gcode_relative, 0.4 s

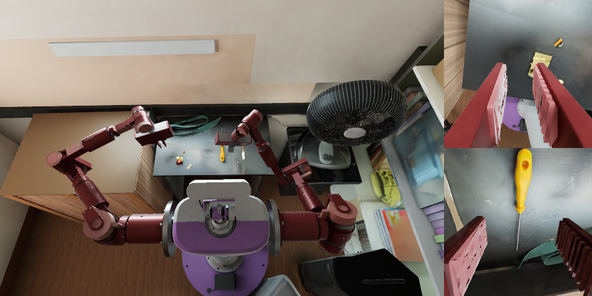R 460 -28 269, 29 20 -94, -4 98 20, 50. L 461 309 279, 3 -9 -100, 26 -96 10, 18. Camera -137 -16 1358, 47 1 -88, -1 -100 -2

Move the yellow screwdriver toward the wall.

M2
